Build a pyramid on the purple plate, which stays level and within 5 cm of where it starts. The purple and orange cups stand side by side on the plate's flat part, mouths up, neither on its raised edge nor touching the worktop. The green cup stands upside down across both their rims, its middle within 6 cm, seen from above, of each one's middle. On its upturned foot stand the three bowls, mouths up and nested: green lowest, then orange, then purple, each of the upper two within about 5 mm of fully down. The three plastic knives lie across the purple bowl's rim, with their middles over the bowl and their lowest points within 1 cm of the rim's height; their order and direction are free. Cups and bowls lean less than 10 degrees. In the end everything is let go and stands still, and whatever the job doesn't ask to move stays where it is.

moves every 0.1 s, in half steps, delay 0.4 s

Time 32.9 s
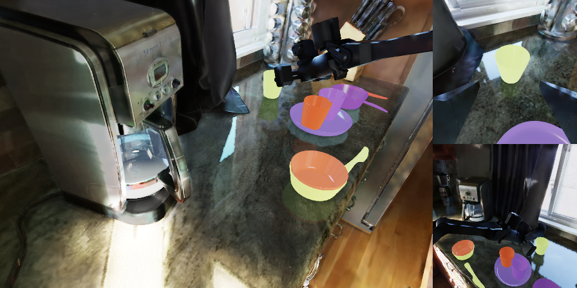C537 R564583452463554576590502542085

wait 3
R490508516
R474526550
R464542574
R470542562
R484520528
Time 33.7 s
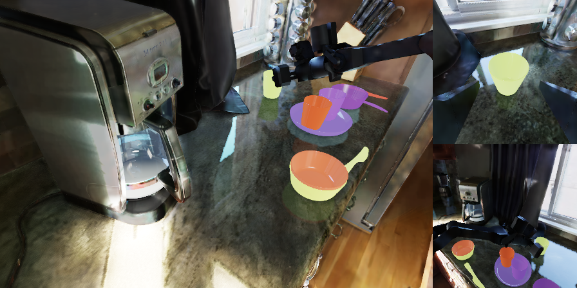C537 R564585458460551577589500546085

R496502506
hold
hold
hold
hold
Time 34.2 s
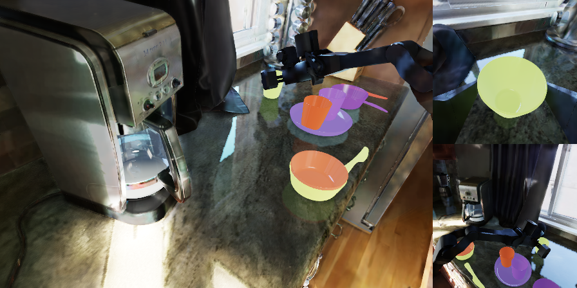C537 R558592469460551576589500546085

R498500500500500500460
R500500502500500500460
R500498502502500500460
R500502500500500500460
R502504500500500500460
R500500500500500500460
R500486500
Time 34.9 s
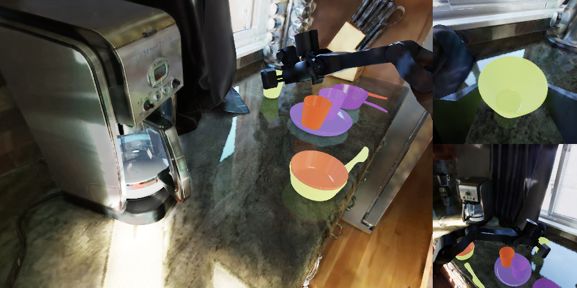C537 R558592469460551577589500546070

R500474500
R502468500
R500482498
R500494500
hold
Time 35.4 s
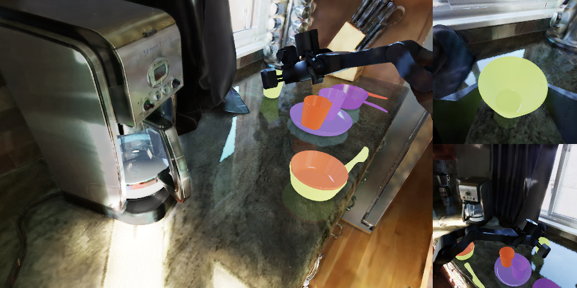C537 R558591469461551576589500546070

hold
hold
hold
R504496494
R514480482
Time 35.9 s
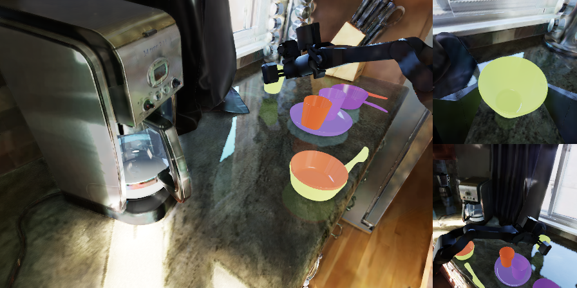C537 R558587469460551577589500546070

R528460462
R542440444500502500490
R554436424
R563436410500504500490
R567448400
R567458396500504500490
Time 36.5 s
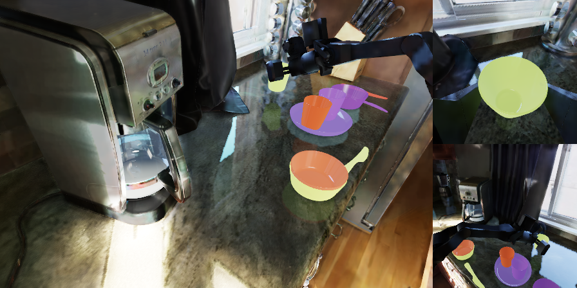C537 R562582464461551577589500545070

R565472396
R559484402500504500490
R550494416
R538502436
R524504462
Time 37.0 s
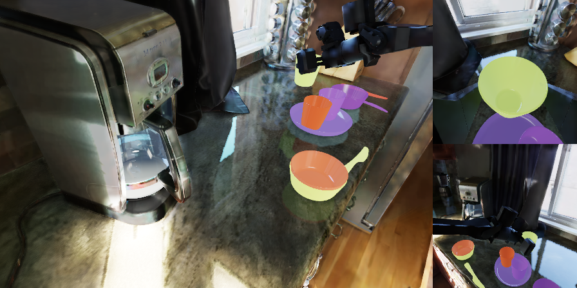C537 R578568441463551578590500543070

R510500484
R500500496
hold
hold
hold
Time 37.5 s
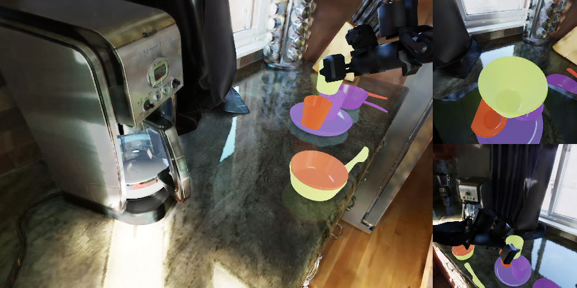C537 R587566425464550579591500541070

hold
hold
R500508500498502500490
R500522500
R500528500
R500518498
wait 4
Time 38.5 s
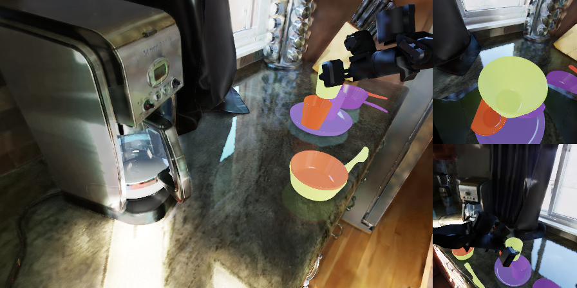C537 R587570424465551578591500541070

hold
R500500502500500502517
R500500500500500502517
R500502500510498506516
R500508500520496510500
R500510500520496512500
R500506502520496512500
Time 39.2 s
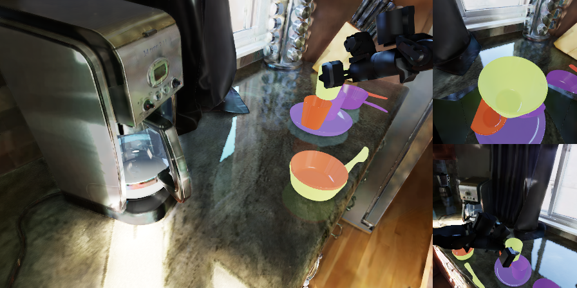C537 R587570424465551578591500541078

R498506500520496512500
R500506500520496510500
R502504500514498508500
R502506502514496508500
R500506502516496508500
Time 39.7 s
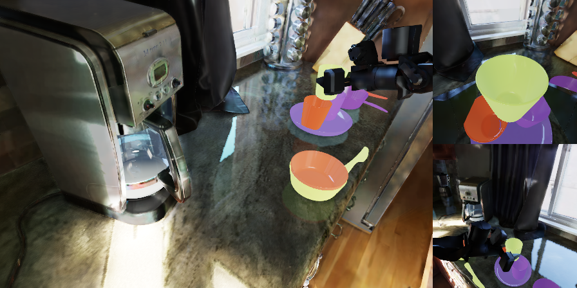C537 R587572425459536584590502543086

R500508500518496508500
R500506498516496506500
R500508500516496506500
R500506500518496508500
R500508500520496508500
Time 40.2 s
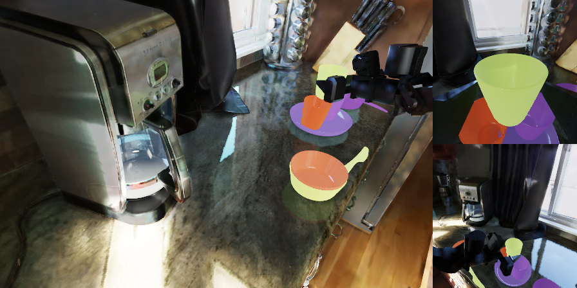C537 R587573425454520587588502547086

R500506500516496506500
R500504500508498502500
hold
hold
hold
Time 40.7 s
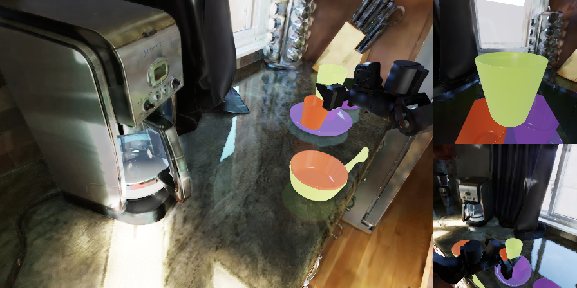C537 R587574425451503587587501549086

hold
R500500500500500500460
R500504500500500500460
R500500500500500500460
R500500500500500500460
R500500500500500500460
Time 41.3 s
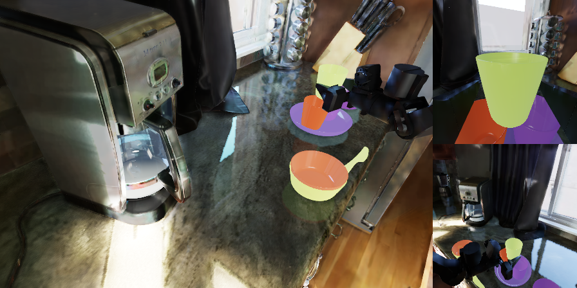C537 R587574425450501587587500550078

R500500500500500500460
R500488500
R500476500
R500468500
R500466500
